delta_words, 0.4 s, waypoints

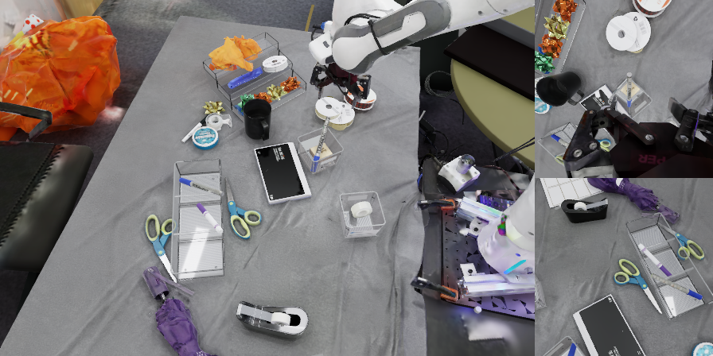R 184 825 820, 0 100 -1, 92 0 -39, 88. Camera 1019, 0 82 57, 100 0 0

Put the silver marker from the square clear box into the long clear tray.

R left 11 down 42 away 21 tipaway 1 ccw 4
